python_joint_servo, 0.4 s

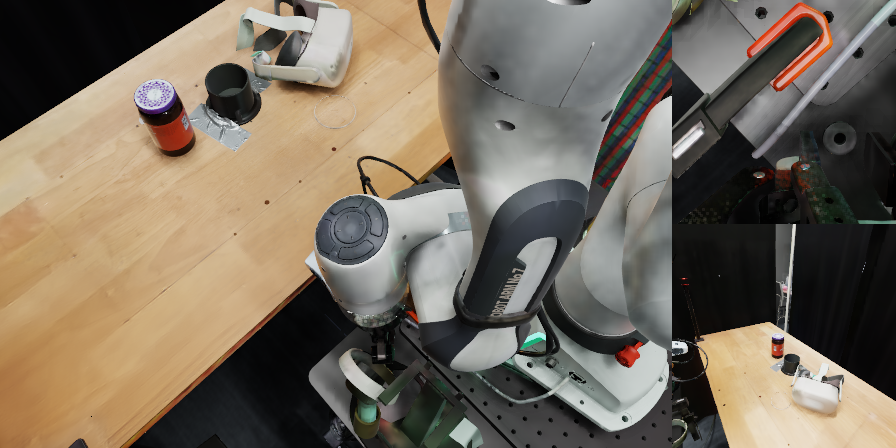R joints 30 5 16 -173 -13 169 10, 155 190 16, -12 -14 -98, -76 65 -1, 31. Camera 44 380 770, 35 -29 -89, -65 -76 0
arm.servo_j([0.532, 0.093, 0.275, -3.012, -0.235, 2.942, 0.169])
arm.gripper.move(0.031)

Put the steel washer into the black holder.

arm.servo_j([0.548, 0.091, 0.261, -3.032, -0.265, 2.983, 0.187])
